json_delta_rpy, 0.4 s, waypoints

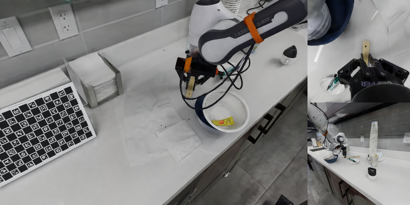R 647 94 14, 0 -1 -100, 82 57 -1, 26. Camera 262 607 590, 52 -43 -74, -62 -79 2

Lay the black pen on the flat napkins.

{"arm": {"position": {"x": -9.7, "y": -16.1, "z": 64.4}, "rotation": {"roll": 0.1, "pitch": 0.4, "yaw": -8.8}, "grip": 0.48}}
